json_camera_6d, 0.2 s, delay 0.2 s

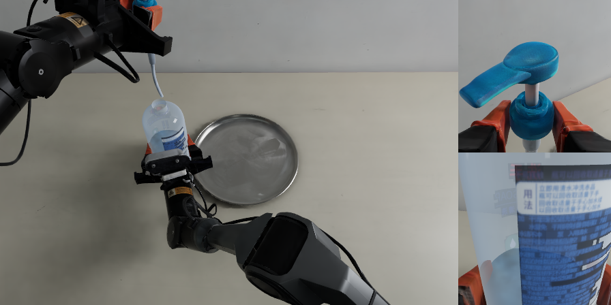R -135 -17 787, -25 -75 61, 97 -22 12, 80. L -125 -206 503, 38 -55 75, 90 42 -15, 36. Camera 727, 0 -54 -84
{"right": {"position": [-0.135, -0.017, 0.787], "rotation": [-0.041, -0.621, -0.783, 0.968, -0.218, 0.122], "gripper": 0.080}, "left": {"position": [-0.125, -0.206, 0.503], "rotation": [0.229, -0.726, -0.648, 0.896, 0.417, -0.150], "gripper": 0.036}}

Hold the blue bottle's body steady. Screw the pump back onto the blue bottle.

{"right": {"position": [-0.135, -0.017, 0.787], "rotation": [-0.042, -0.621, -0.783, 0.968, -0.218, 0.121], "gripper": 0.039}, "left": {"position": [-0.144, -0.208, 0.490], "rotation": [0.133, -0.734, -0.666, 0.924, 0.334, -0.184], "gripper": 0.000}}
